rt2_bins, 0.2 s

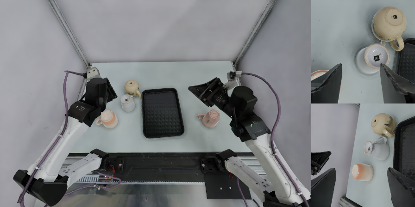R 254 -141 330, 83 53 -18, 16 -54 -83, 62. L 300 263 259, 86 19 -48, 31 -93 19, 44. Camera -119 12 854, 51 2 -86, 1 -100 -2

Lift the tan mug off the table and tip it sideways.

0 142 151 105 153 170 134 72 152 110 98 125 156 145 129
